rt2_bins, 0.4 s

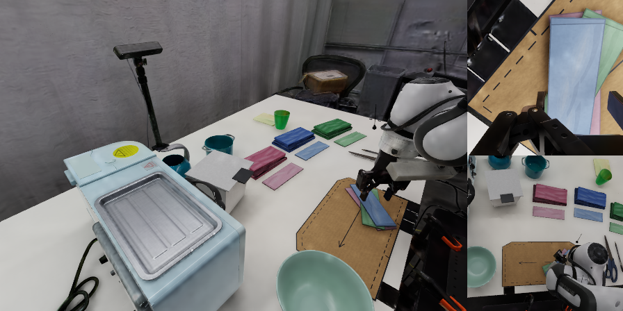R 359 -69 43, 0 1 -100, 74 67 1, 68. Camera 347 580 523, 55 -63 -55, -76 -65 0

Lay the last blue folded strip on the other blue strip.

0 125 128 121 128 127 128 59
